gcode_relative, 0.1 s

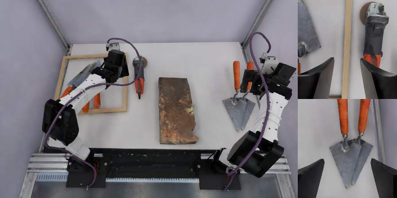R 322 -455 204, 72 -9 -69, -12 -99 1, 88. L 441 170 170, 79 7 -61, 13 -99 6, 51. Camera -142 -19 964, 46 4 -88, 2 -100 -3

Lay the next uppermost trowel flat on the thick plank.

T1 G91 G1 X0.2 Y-0.2 Z-0.3 A-0.1 B0.1 C0.1 S87.5
T2 G91 G1 X-5.9 Y13.8 Z0.7 A0.2 B-0.3 C0.4 S50.3
